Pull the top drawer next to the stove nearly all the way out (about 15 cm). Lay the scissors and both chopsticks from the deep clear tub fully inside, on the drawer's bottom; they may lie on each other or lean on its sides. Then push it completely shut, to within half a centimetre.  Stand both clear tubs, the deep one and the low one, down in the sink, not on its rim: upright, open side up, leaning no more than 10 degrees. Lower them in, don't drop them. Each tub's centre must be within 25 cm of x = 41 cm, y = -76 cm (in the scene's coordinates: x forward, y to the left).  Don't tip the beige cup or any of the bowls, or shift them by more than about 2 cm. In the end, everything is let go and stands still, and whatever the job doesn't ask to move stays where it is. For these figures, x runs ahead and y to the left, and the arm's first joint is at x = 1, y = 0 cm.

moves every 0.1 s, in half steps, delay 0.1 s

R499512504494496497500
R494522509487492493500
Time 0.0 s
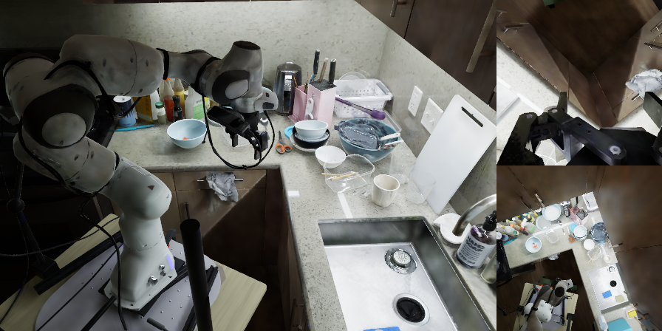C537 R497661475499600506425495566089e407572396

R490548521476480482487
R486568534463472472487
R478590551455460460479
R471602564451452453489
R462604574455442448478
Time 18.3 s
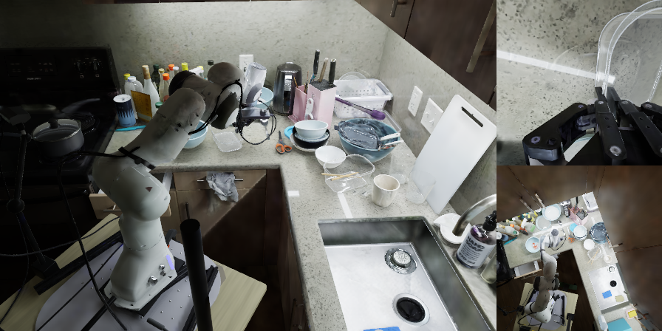C537 R488719601474596513409481463007e467618485

R504492501
R504480499
R504450499
R501420499
R497396494
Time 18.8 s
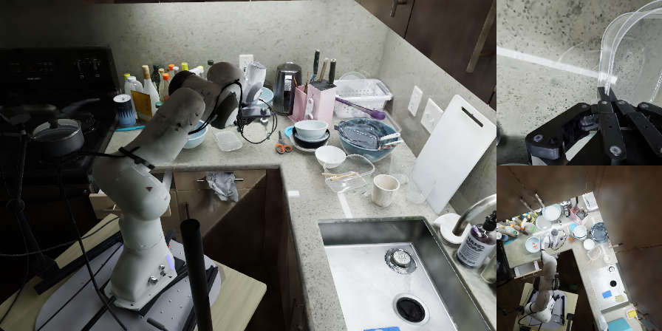C537 R489717603476596515409483462004e466618485

R491380486
R487394482494500503496
R483412480494502506496
R480444481493502507496
R477468481494504509496
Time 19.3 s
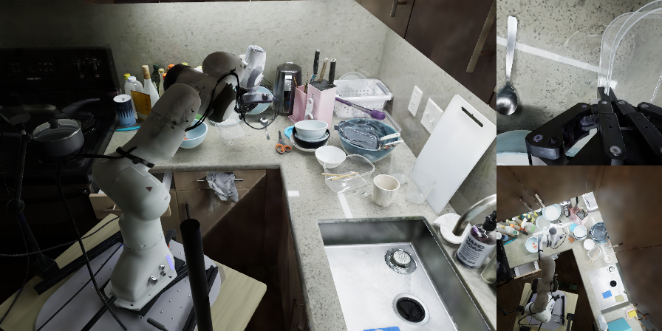C537 R491700604480597516409487461004e464612483

R478482482494504509496
R478486482494504509496
R478486482494504509496
R478486482494504509496
R481486485496504507496
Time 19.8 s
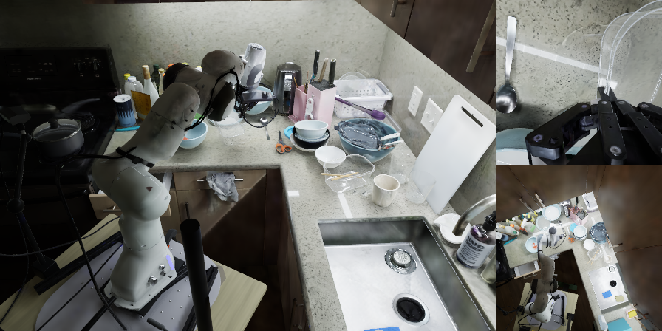C537 R490700603479596515409486461004e464611483

R487486487496502504496
R494490489
R498496490
R500500494
R501504496
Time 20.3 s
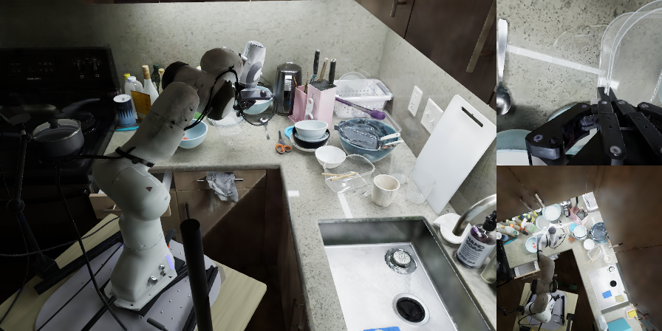C537 R488698602476596514409483463004e464610482

hold
hold
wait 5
R506488494503502500496
R511476486503506500496
R525450457501514501496
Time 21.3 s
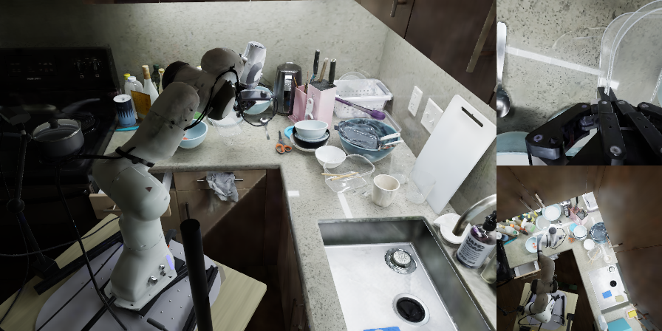C537 R489697601476596513409482463004e464608481

R539430434501520499496
R555420397501530499496
R566416372500536497496
R572432345500542497496
R575448330500546497496
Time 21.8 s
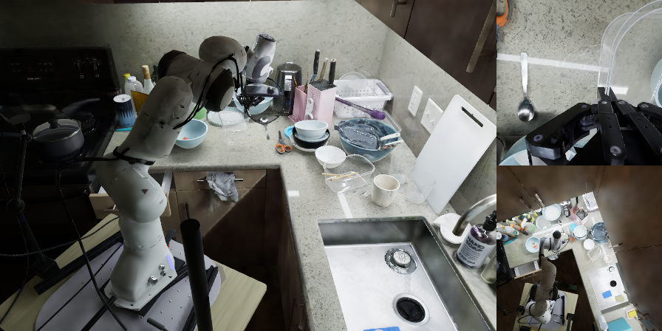C537 R499685588477596517405481477004e464596470

R578470322500548497496
R579486320499550496496
R580494322500552494496
R582498326500552494496
R581496330500552494496
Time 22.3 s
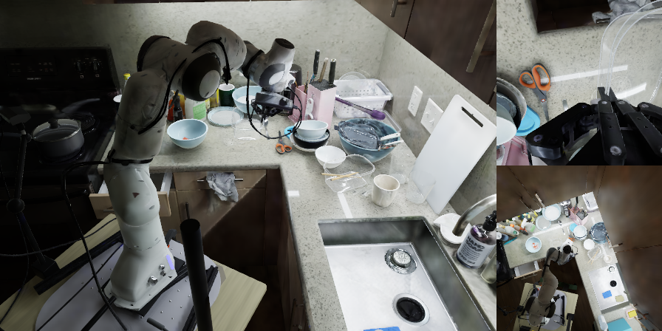C537 R517680552483596523402480510004e456579450

R581494333500550494496
R582492337503550494496
R585490340503550494496
R585490343503550494496
R588490346503548494496
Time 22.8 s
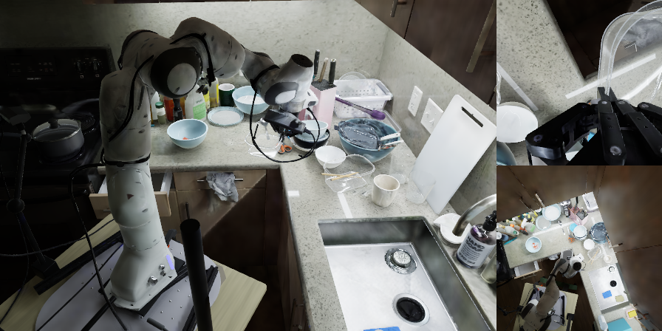C537 R532680522491596526409481538004e449573440

R588490349501548496496
R589490350501548496496
R592490353501548496496
R595490353501548496496
R597490354501548496496
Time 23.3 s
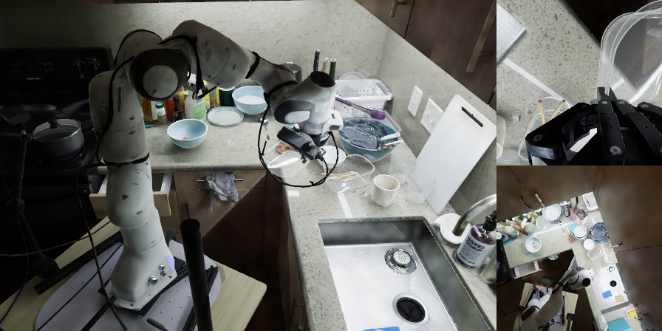C537 R549680489499596527426482565004e447571433

R599492354500548494496
R602492354500548494496
R607492355501548496496
R612494355501548496496
R621498355501548496496
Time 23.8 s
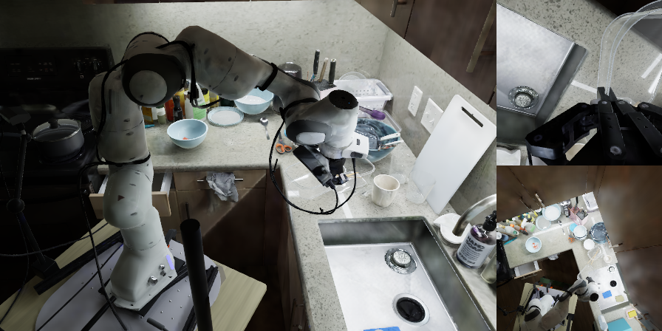C537 R563679457509596525450482585004e449571428

R626504355500548497496
R632508355500546497496
R633522356500544497496
R633534356499542499496
R628560362499534499496
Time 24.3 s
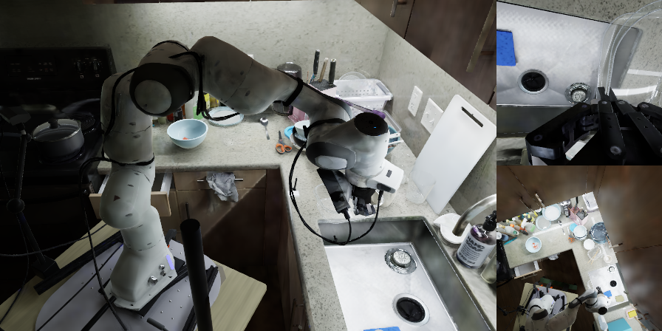C537 R581680423518596521482482597004e459576423

R625582371499528499496
R617614385497518497496
R610638398497512497496
R599658421
R588670438496496496496
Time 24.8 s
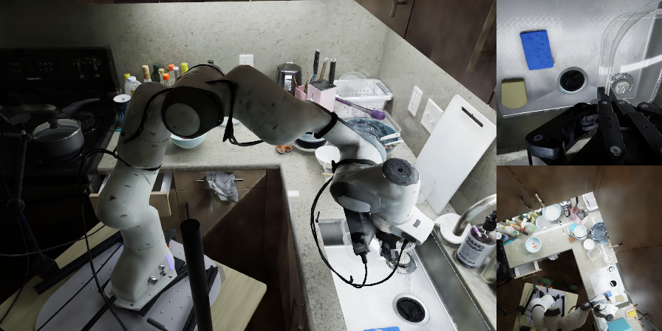C537 R593699400519596519498481598004e476587418

R576674459496494496496
R565674476497492494496
R556670493498492493496
R551666499498492493496
R545654502498492493496
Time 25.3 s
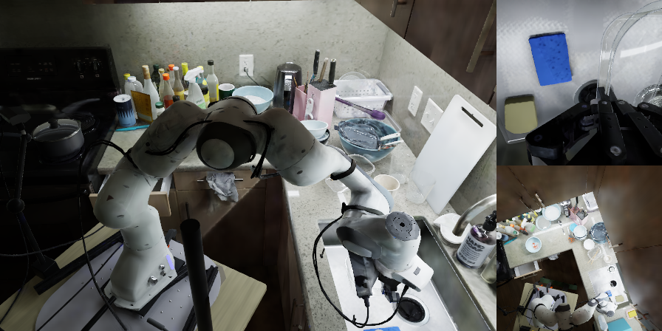C537 R597727395519597518499482598004e489603414

R542646502498492493496
R542624502498492493496
R542606502498492493496
R542580502500492492496
R541562504500492492496
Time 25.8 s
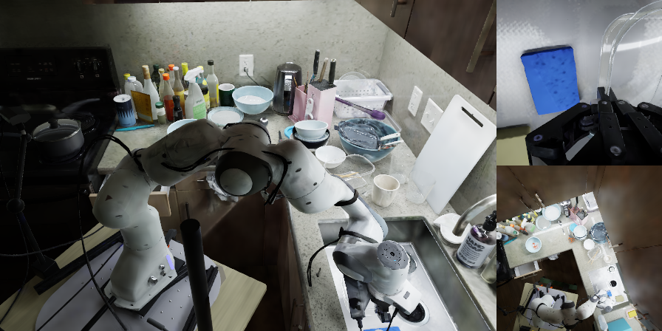C537 R598752394518597517499483598004e497618412

R538544504500492492496
R535532504498492493496
R533522504498492493496
R531518505498492493496
R528516505500492494523
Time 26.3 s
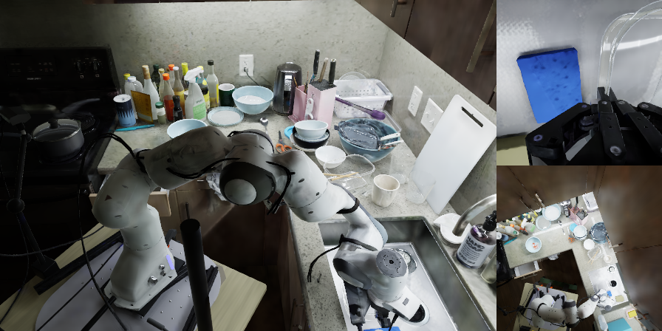C537 R599756394519597517499483598004e499623411

R528516505500492494523
R526516505500492494521
R524518507500492494511
R520518505499494496500
R514514503
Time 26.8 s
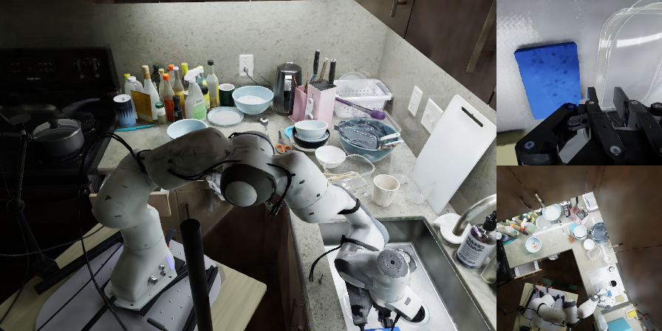C537 R601756395520596518497482598027e499624411

R511508500
R506502500
R503496500
R500494500
R497496500
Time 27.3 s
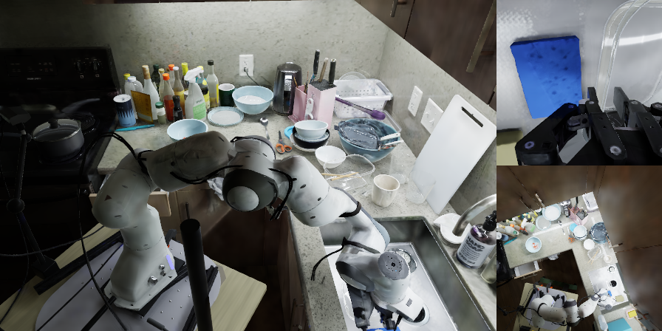C537 R603758395521596518495483598027e500627411

R496496501
R496498501
R496498501
R496498501
R496498501
R496498501
R496498501
R496498501
R494498500
R494498500
R494498500
R494498500
R496496499
R496496499
R497496500
hold
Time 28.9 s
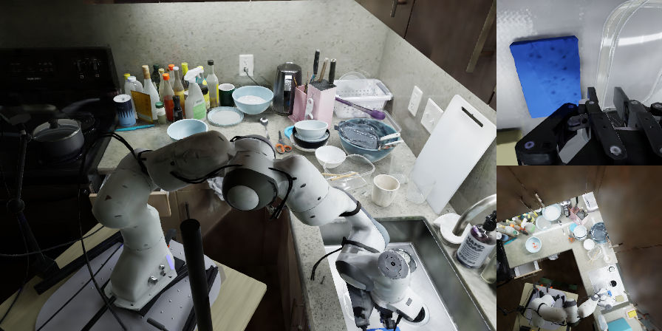C537 R603758395521596518495483598027e500626411

hold
hold
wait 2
R499490496
R497480494
R491450492
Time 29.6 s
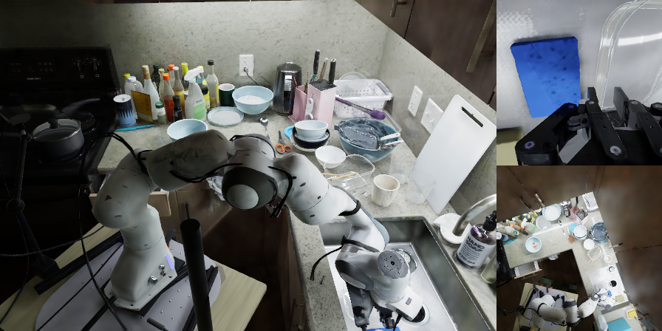C537 R603757395521596517495483598027e499624411

R484424490
R476386491
R467356493
R459332505504496504500
R454318513504496507500
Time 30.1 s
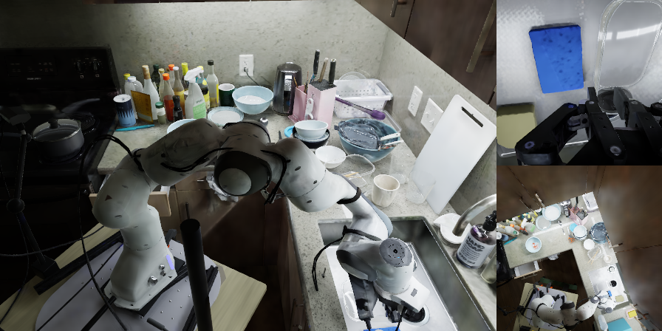C537 R603741392524596516496485599027e495614412

R451312531503492508500
R451314542499490510500
R453324566495484511500
R455334584492480514500
R455362612489474514500
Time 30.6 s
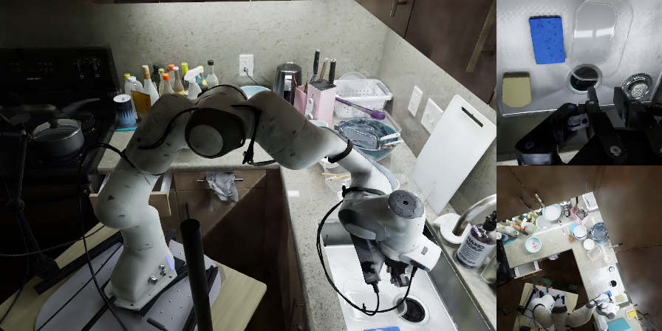C537 R599706398522596518490484598027e482593417

R455386629488470516500
R456424649483464517500
R456452658480460517500
R459478666479458516500
R460492670479456516500
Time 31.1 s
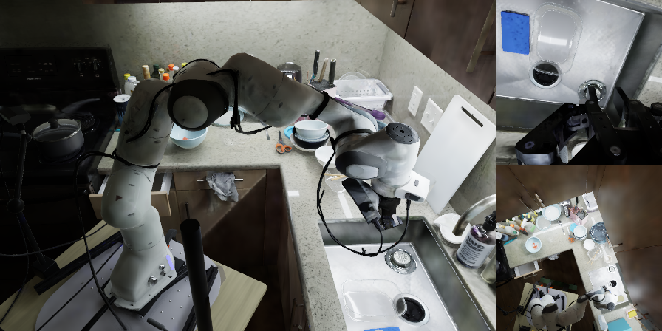C537 R592686431511599514466491594027e472583427

R463498673479456516500
R467498672478456517500
R476498669479456516500
R484502669478456515500
R494518664479460513500
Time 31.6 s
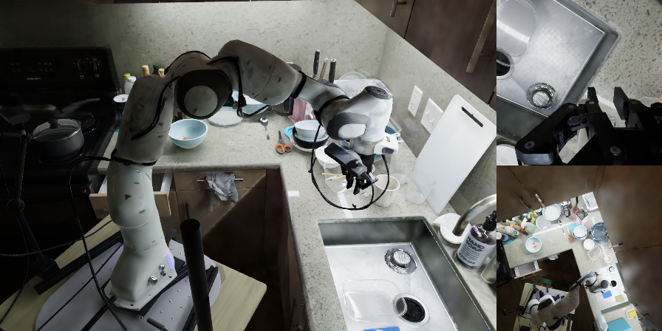C537 R582686464500600506443495582027e470584437

R501532660480466512500
R508542633483474509500
R514548606485482507500
R521542562487490504500
R526534531490496504500
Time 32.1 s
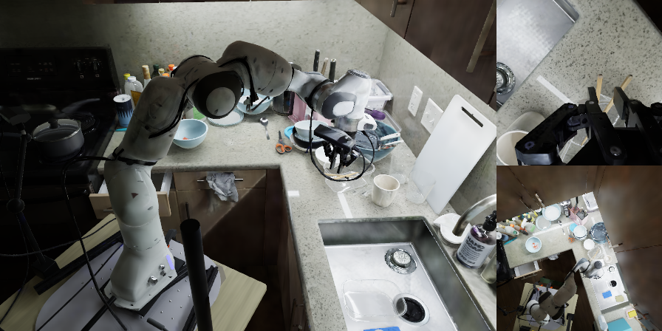C537 R576691494495600498427497569027e474590448

R528518508492500503500
R525506497493502502500
R524500495493502502500
R521498493493502502500
R521500493493502502500
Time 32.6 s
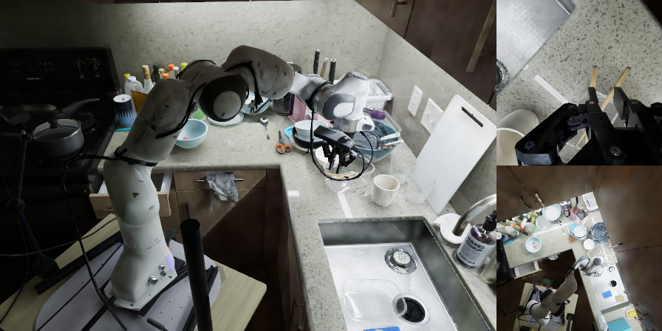C537 R577694497494600497426498567027e477594451

R521502493493502502500
R521500498
R520496503
R517490505
R511488505
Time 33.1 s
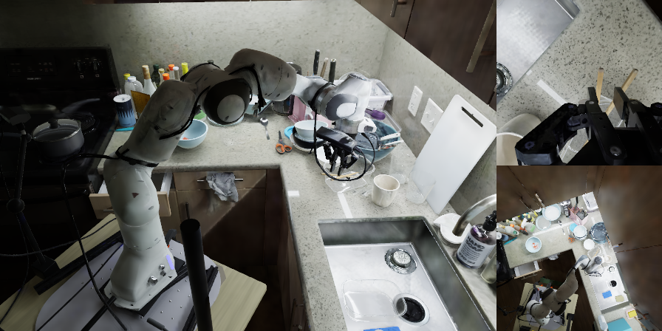C537 R578696496493599493427499568027e479596452

R506488503
R500492503
R497498500
R496502499
R496502499
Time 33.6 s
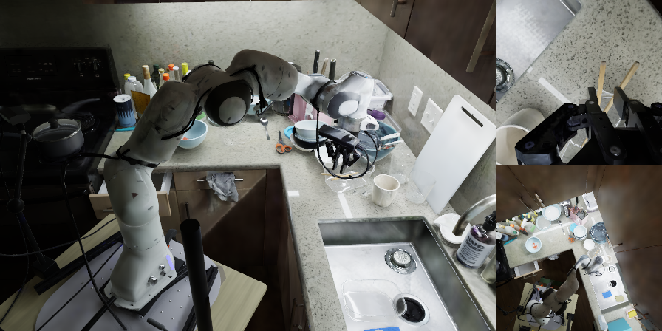C537 R580694497493600494427499568027e479597451

R496502499
R496502499
R496502499
R496502499
R496502499
R496502499
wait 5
R500504500
R499512499
R500528497
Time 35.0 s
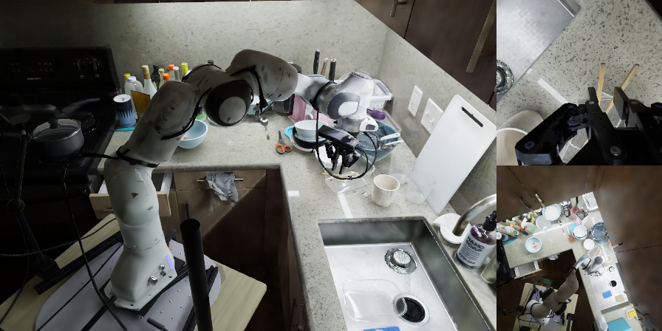C537 R579695496493600493427499568027e479597451

R501542496
R503550497
R506556497
R507548498
R510538498
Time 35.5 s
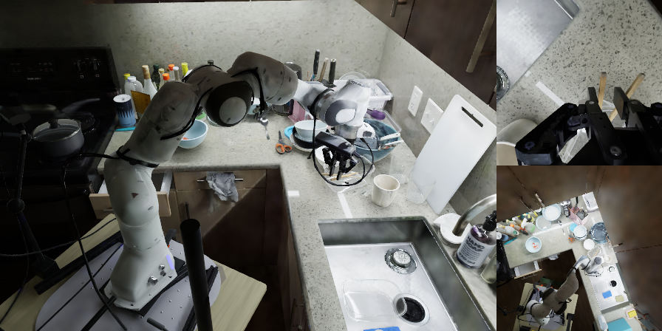C537 R577703495492599493427499568027e480597452

R511524500
R513512501
R514508503503502497473
R514508503503502497473
R514508503503502497477
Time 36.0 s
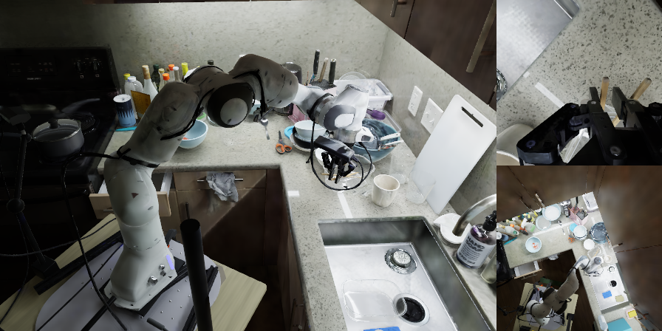C537 R577705495492599493427499568013e480598452

R514508503503502497487
R513508501
R510506501
R504498499
R500488497
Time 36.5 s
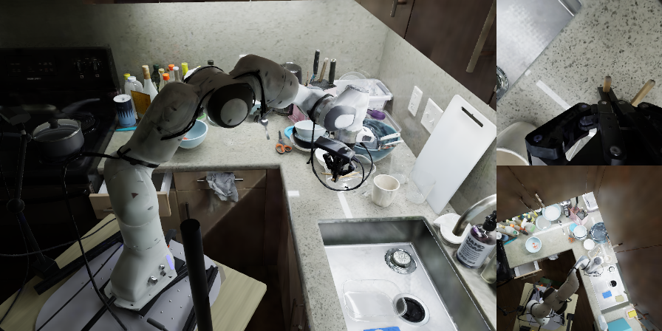C537 R578705495493600494427499568005e480598452

R496464493
R489440489
R481404482
R470374476
R460362472
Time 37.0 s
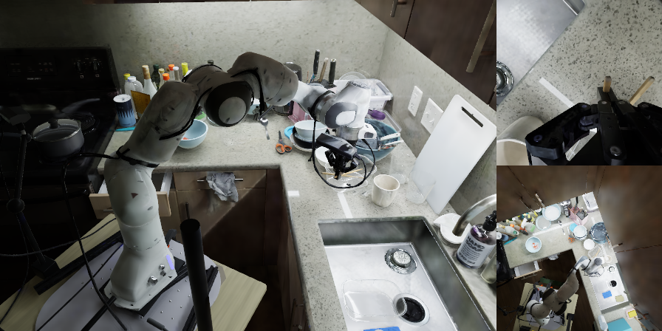C537 R580697494495600495428500569005e478595450

R454364472
R456392474500498506496
R457420478499496507496
R462454482499496507496
R469476486499496507496
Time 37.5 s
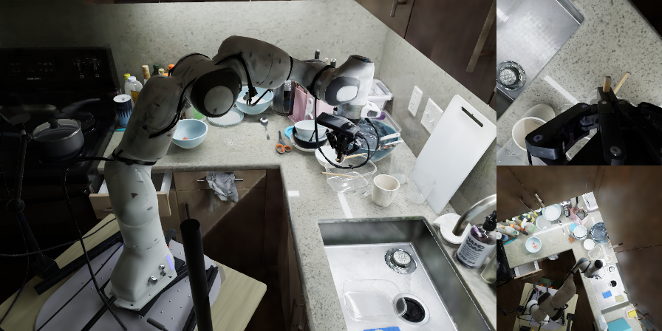C537 R578679492496600495428501570005e473588447

R472488489499496507496
R473490488499496507496
R474488489499496507496
R476486491499496507496
R479486493500496506496
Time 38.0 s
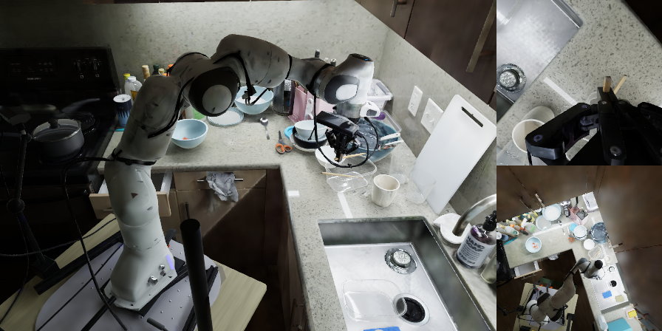C537 R576678491495600494428500570005e472587447

R484488496
R489492497
R494498497
hold
hold
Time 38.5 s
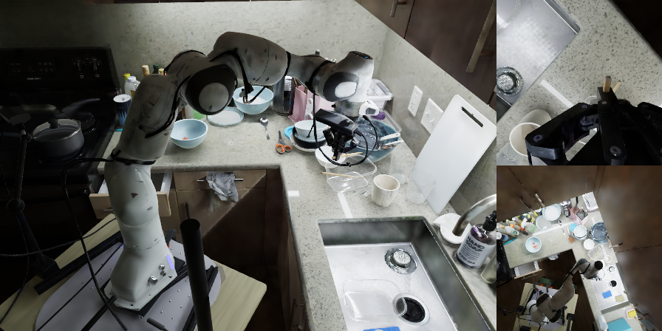C537 R574676490493600495427499569004e470586446

R503502503
R504502504
R504500504
R504500504
R506500503
R504500501
R504500501
R504500501
R504500501
R504500501
R506500503
R504500504
R504500504
R489500503499498499496
R473500502499494499496
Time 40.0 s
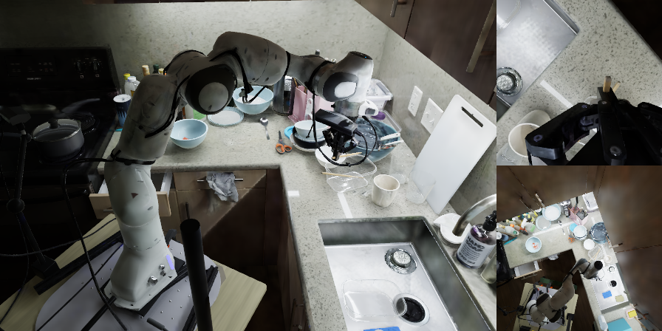C537 R573677490493600494427499568004e470586446

R432500501497488500496
R395498496496482501496
R350492491494476500496
R320488487494470500496
R297486482493466499496
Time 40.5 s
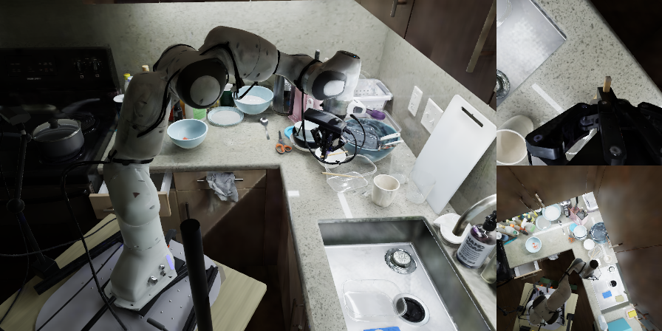C537 R561677493490599493422497563004e463581445

R289488479494464497496
R287490475493464496496
R290494475493464496496
R295500479489464497496
R300504488486464497496
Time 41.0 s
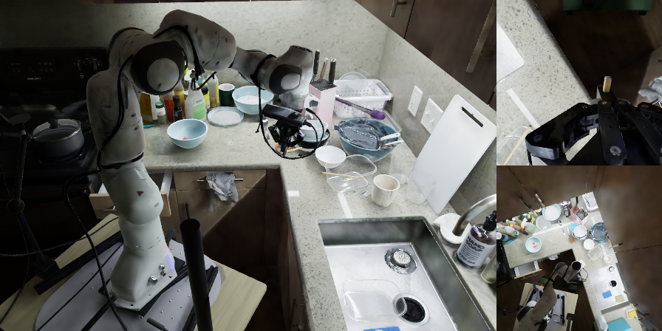C537 R525674494489599487411496546004e441570437

R308510498480466497496
R311512503473468499496
R313514509467472499496
R319514511465474499496
R325514514465476499496
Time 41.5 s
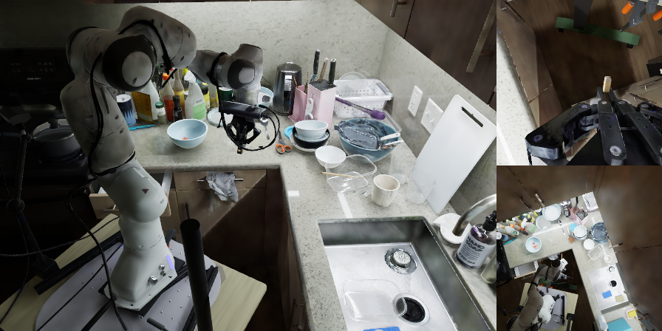C537 R485677501488595472403495524004e425567432

R330514511466476498496
R332514507469478498496
R330516503473480499496
R327518497477482500496
R326518490480482500496
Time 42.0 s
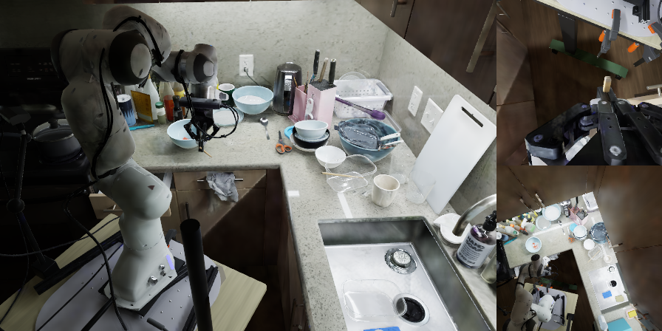C537 R450679506493589455400496508004e421567433

R326518484482484502496
R326518482483484500496
R330524477484488499496
R331532476487490499496
R344550471489494497496
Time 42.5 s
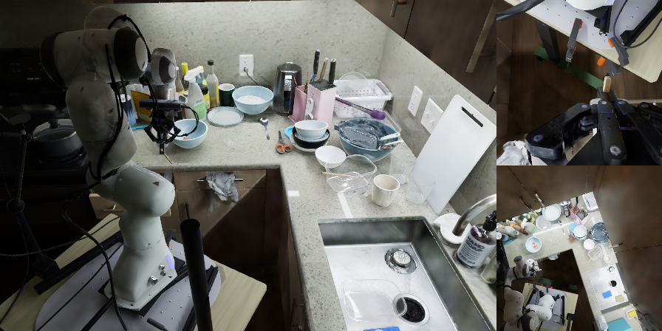C537 R415683505495585448400492496004e418568436

R355564471491498497496
R387588485497500497496
R412606496503504497496
R447622515508506497496
R471630530513506498496
